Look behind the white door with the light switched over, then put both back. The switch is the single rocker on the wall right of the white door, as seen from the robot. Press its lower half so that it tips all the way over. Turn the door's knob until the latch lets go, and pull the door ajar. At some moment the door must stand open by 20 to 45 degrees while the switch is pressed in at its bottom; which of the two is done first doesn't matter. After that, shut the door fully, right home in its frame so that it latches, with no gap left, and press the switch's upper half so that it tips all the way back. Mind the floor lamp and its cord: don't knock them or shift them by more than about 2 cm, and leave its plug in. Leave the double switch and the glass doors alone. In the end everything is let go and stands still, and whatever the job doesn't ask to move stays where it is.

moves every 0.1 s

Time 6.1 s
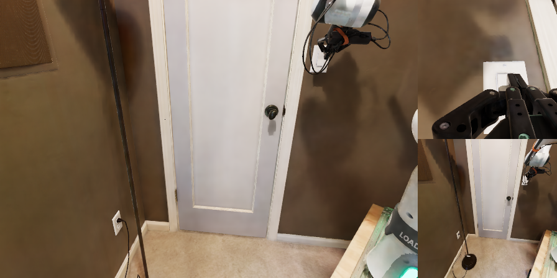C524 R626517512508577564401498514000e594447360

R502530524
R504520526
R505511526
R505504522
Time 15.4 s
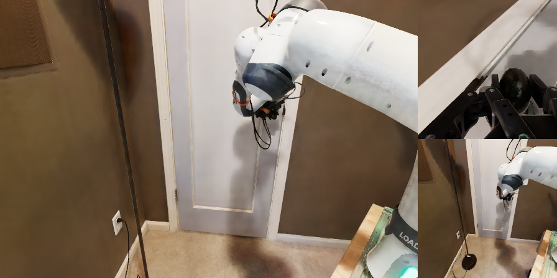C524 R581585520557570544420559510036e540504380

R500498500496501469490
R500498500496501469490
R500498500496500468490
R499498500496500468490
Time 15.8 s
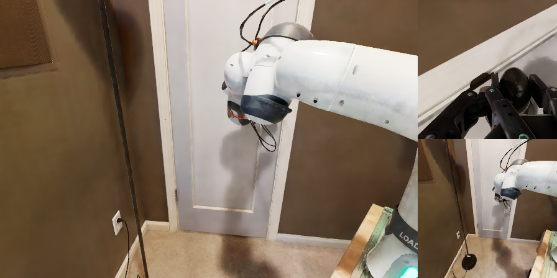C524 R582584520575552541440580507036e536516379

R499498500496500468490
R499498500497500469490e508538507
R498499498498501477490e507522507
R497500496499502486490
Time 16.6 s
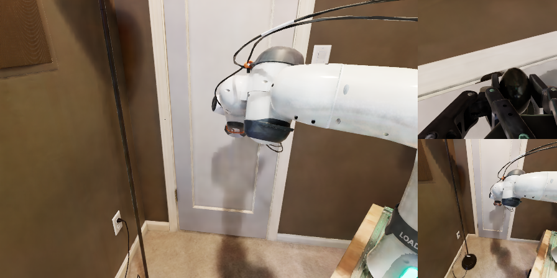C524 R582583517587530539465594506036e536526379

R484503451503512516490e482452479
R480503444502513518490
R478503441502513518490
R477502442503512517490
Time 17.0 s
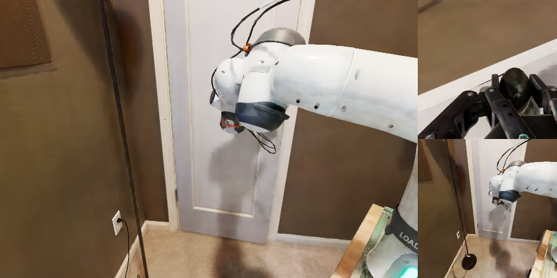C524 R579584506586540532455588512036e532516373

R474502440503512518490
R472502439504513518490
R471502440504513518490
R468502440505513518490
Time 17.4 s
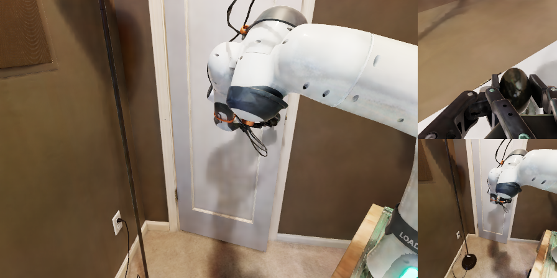C524 R574584493583549525446581521036e527508365

R466502440505513518490
R466502443505513518490
R464502444506513519490
R463502446507512519490
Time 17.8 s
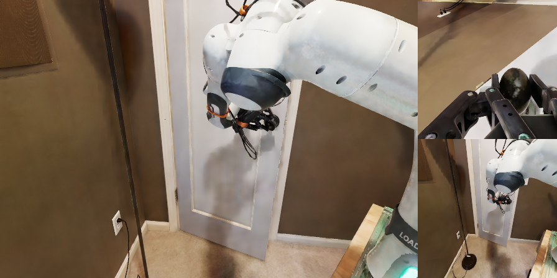C524 R567584480579558519439572531036e525500357

R465502452507511518490
R467502457507510517490
R470501464506508516490e507462478
R474501470506507515490e509465482
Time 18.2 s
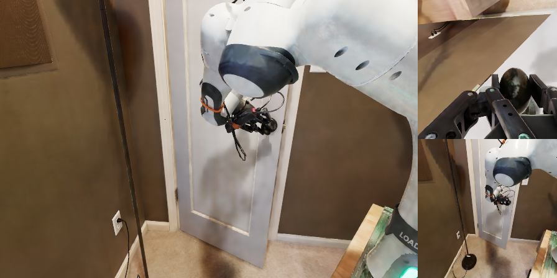C524 R560585469573566516434563541036e524493349

R477501476505506514490
R481501482504504512490
R484501485504503511490
R485501487504503511490
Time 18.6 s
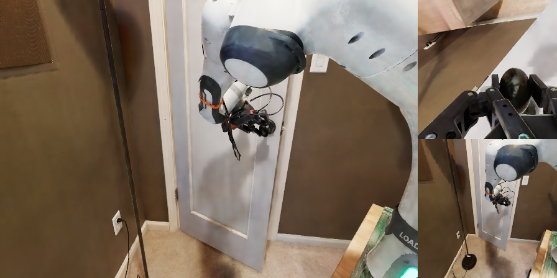C524 R557585465570570516432557546036e525489346

R485501487504503511490
R484501487504503511490
R483501486505503511490
R484501487504503510490
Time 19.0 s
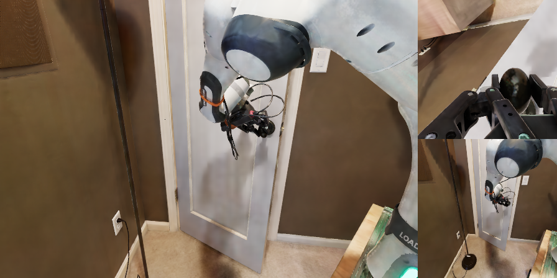C524 R556585463566573517430552549036e526486344

R486501489503502509490
R488500491502501507490
R490500494501501506490
R491500495501500506490
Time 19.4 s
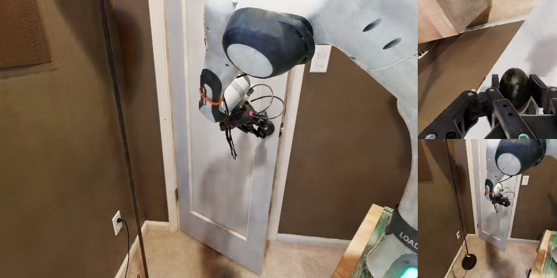C524 R555585462565574518429549551036e526485343

R491500495501500506490
R491500495501500506490
R491500494501500505490
R491500494501500505490
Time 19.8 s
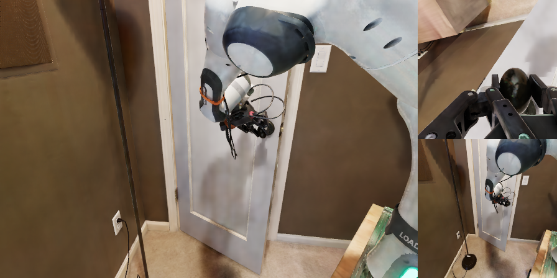C524 R555585462564574518429549551036e526484343

R491500494501500505490
R496501502504498511490
R501501510508496517490
R509501522511493521490
R514501530511491524490
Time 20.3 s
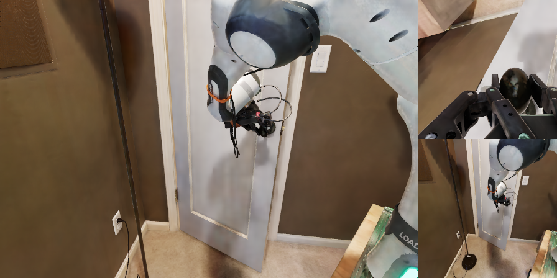C524 R558585466556579527423537551036e528481344

R511501525508492520490
R511501527506492519490
R511500528505492519490
R510500527505492519490
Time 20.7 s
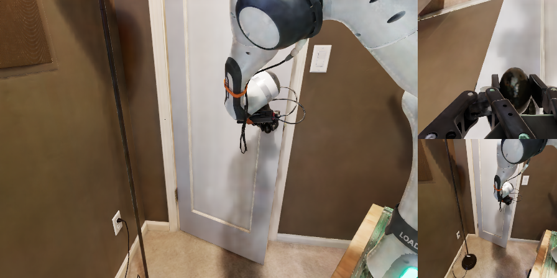C524 R564585477541582539414521546036e535476351

R511500531504491520490
R511500533504490521490
R510500530503490520490
R509500531502490521490
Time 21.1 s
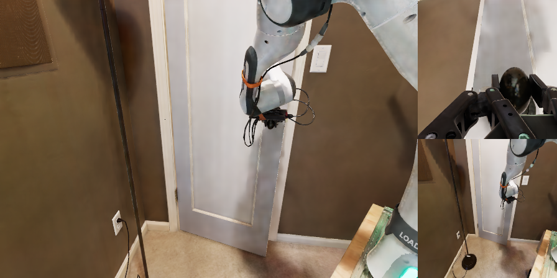C524 R570585490523584548408504538036e549470365

R508500532502490520490
R507500528501490519490
R507500530501490517490
R507500533501489516490
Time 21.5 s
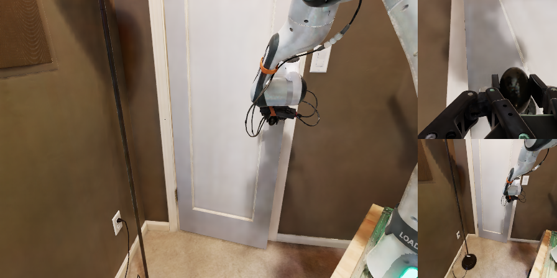C524 R573585501504585553406485529036e571466379

R506500528500490512490
R506500530500490511490
R505500530501490510490
R504500525500491508490
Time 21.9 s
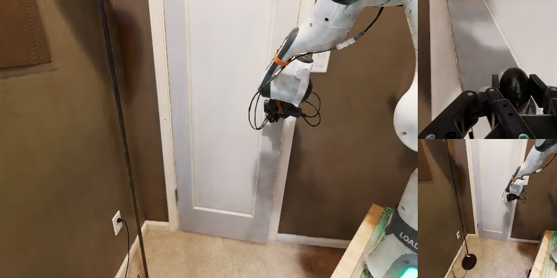C524 R576585510489583554406474522036e588468387

R504500524500492505490
R503501523499492502490
R502501517499493501490
R501501515499494500490
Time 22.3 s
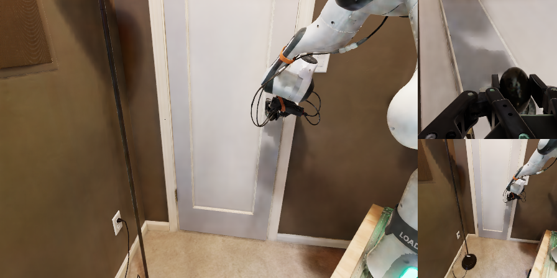C524 R577585517484582555406470517036e594471390

R501501513499494500490
R500501508498495500490
R500501508498495500490
R500501507498495500490
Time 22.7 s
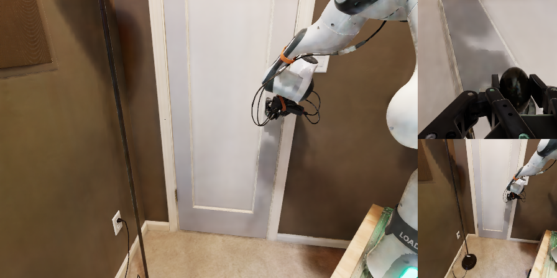C524 R578585520483582555406470515036e595473391

R500501507498495500490
R500501507498495500490
R500501508498495500490
R500501510498495500490
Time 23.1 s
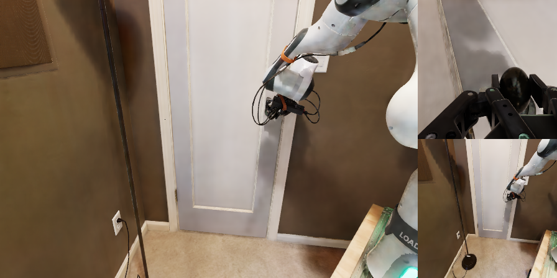C524 R578585521482582554406470514036e596474392

R500501511499495499490
R500501511499495499490
R500501511500496499490
R500501511500496499490
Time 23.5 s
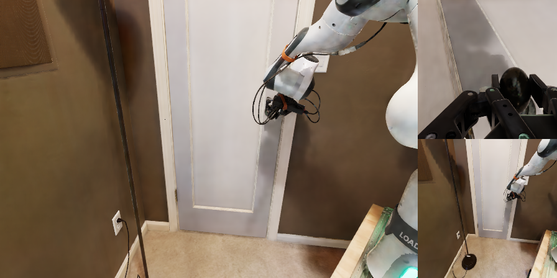C524 R578585521481583552406470514036e596474392

R500501511500496499490
R500501511500496499490
R500501511500496499490
R500501511501496499490
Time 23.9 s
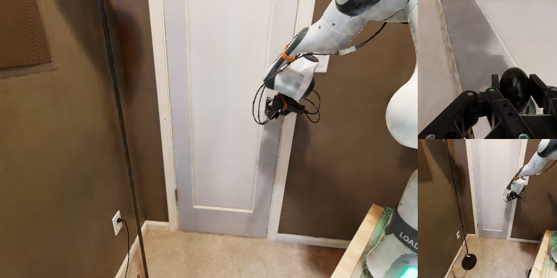C524 R578585521481583552406469514036e596474392

R500501511501496499490
R499500504501497498490
R498500499
R498500494501498498490
R497500492
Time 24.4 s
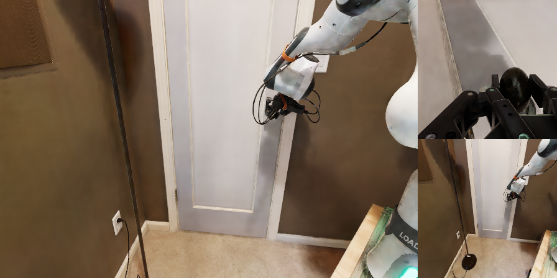C524 R578585521481583552406469514036e596474392

R497500489
R497500486
R496500483
R496500480
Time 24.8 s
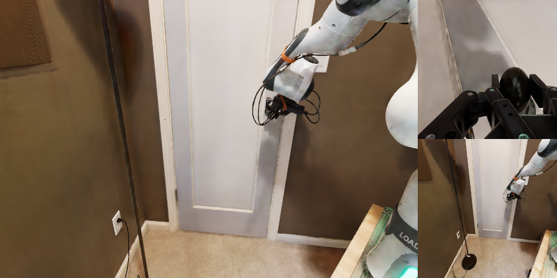C524 R578585521482582554406470514036e596474392

R495500477498498499490
R495500476498498499490
R495500476497497499490
R495500476497497500490
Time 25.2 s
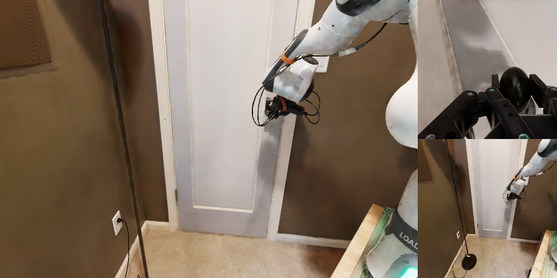C524 R578585521482581556406470514036e596474392

R495500476496497500490
R495500476496497500490
R495500476496497499490
R495500476496497499490
R495500476496497499490
R495500476496497499490
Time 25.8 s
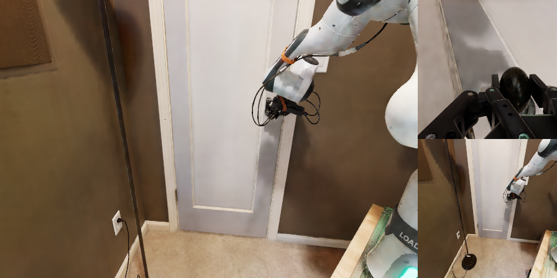C524 R578585521482581556406470514036e597474392

R497500488496497499528
R498500500496497499528
R503487492496497499528
R508473485496497499521
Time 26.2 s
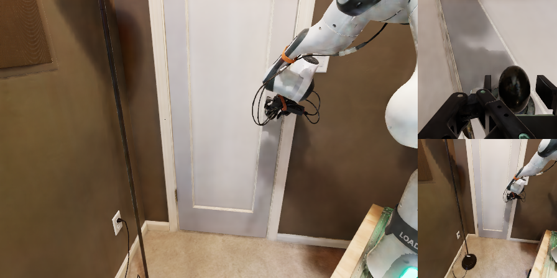C524 R578585521481581555406469513052e597474392

R517455476497497498460
R525441466497498496460
R533433459498498494460
R537431455498498492460
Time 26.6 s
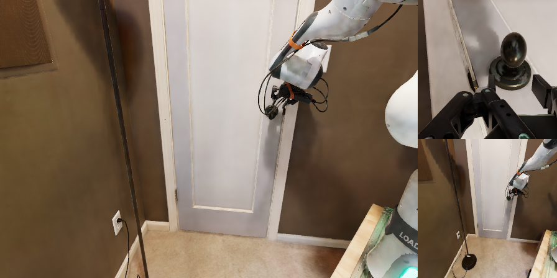C524 R585568520484580558405472513039e598465384

R540432456498498490460
R542435457498498490466
R544437462498498490474
R543439465498499490483
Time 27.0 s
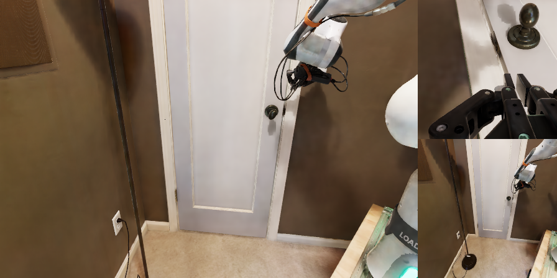C524 R599548514491579561403480512004e598454371

R543441471498499490492
R543442475499500490500
R544443481499501490500
R544445487500501489500
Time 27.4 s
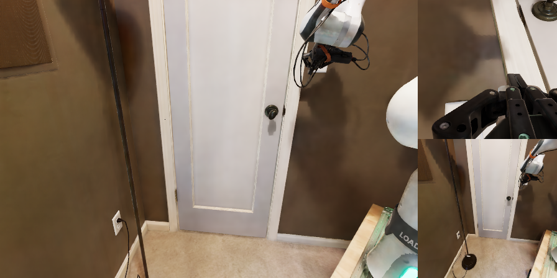C524 R614529512500577564401490512000e599448362

R542449498499501490500
R540453509499501491500
R529468517498500494500
R519481521497500496500
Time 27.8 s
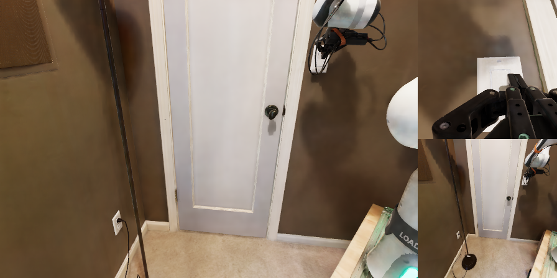C524 R625514514506575566401497513000e600447360

R510495517497500497500
R505503512496499497500
R503506505496499498500
R503505501496499498500
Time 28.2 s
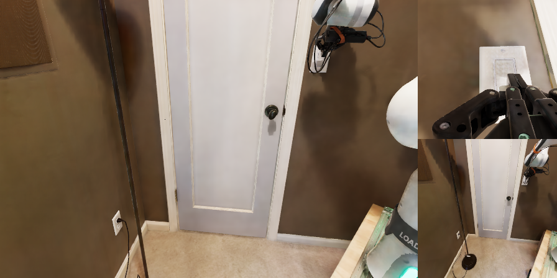C524 R626513519507575566401498513000e601449363

R502503498496499498500
R502502496496499498500
R502501497497499498500
R501501498
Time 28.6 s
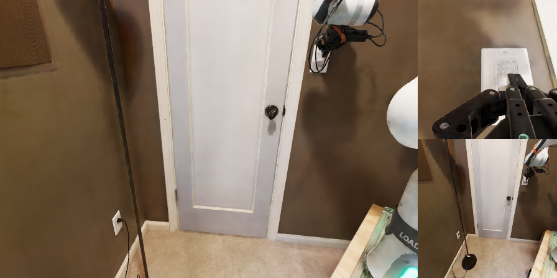C524 R627514518507577564401499512000e601449364

hold
R500501503
R501501507
R501500510
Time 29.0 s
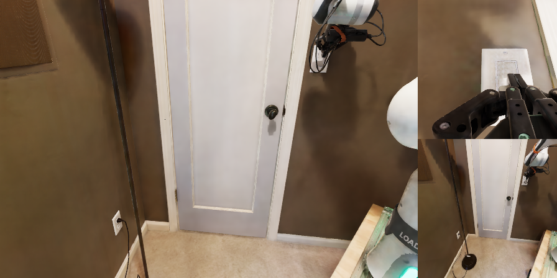C524 R627514519508577563401500512000e601449365

R502500512
R502501511
R501501510
R501501509
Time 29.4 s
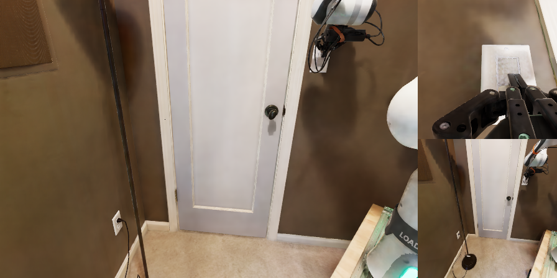C524 R627514521508577563401500512000e601451367

R501500508
R501500508
R501500507
R501500507
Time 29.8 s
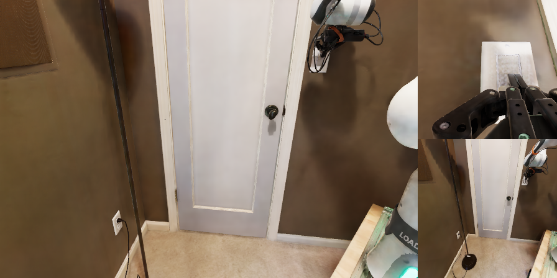C524 R628514523508577563401501512000e601451368

R501500507
R501500510
R502499513
R502500514
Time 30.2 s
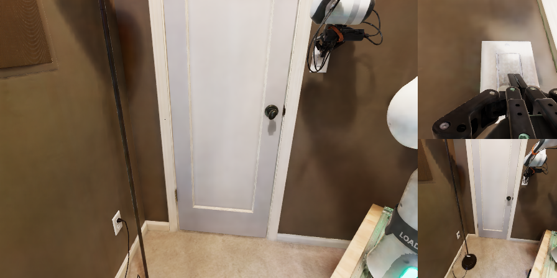C524 R628514523508578562401501512000e601452369

R502500513
R502500513
R502500513503501501500
R502500513503501501500
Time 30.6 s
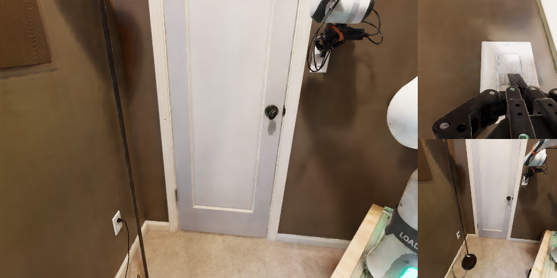C524 R628514523508579561401501512000e601452369

R502500513503501501500
R502500513503501501500
R502500513503501501500
R502500513504501501500
R500495500504501501500
R498491487504501501500
R497487475504501501540
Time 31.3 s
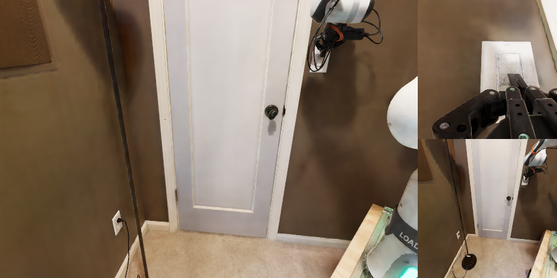C524 R628513523508579561401501512002e601452368

R496484465503501501540
R494484460503501501540
R494487461503501501540
R494490465503501501540
